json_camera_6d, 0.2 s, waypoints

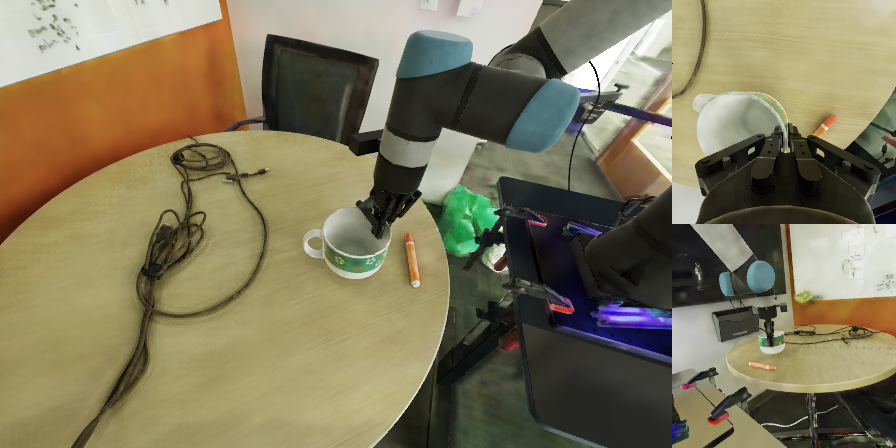R 84 8 516, -11 72 69, 86 -28 43, 6. Camera 454, 5 -70 -72
{"arm": {"position": [0.084, 0.008, 0.516], "rotation": [-0.498, -0.639, 0.587, 0.861, -0.280, 0.426], "gripper": 0.006}}

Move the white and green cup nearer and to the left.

{"arm": {"position": [0.083, 0.011, 0.521], "rotation": [-0.498, -0.638, 0.588, 0.861, -0.280, 0.425], "gripper": 0.000}}
